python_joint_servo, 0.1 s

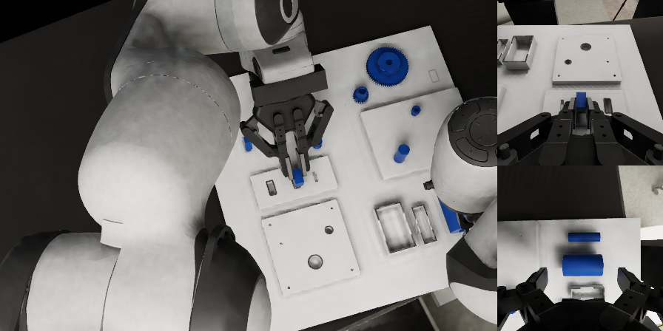R joints -14 -8 -3 -173 -42 162 79, 278 -327 68, -3 -20 -98, -98 18 0, 85. L joints -28 62 -12 -64 -9 85 109, 425 -156 43, -70 11 -70, 16 99 0, 12. Camera 168 33 1017, 28 -13 -95, -42 -91 0
right.servo_j([-0.247, -0.143, -0.046, -3.025, -0.738, 2.831, 1.382])
right.gripper.move(0.085)
left.servo_j([-0.484, 1.076, -0.215, -1.125, -0.159, 1.479, 1.902])
left.gripper.move(0.012)

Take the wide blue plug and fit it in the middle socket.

left.servo_j([-0.486, 1.085, -0.214, -1.120, -0.157, 1.483, 1.903])
left.gripper.move(0.000)
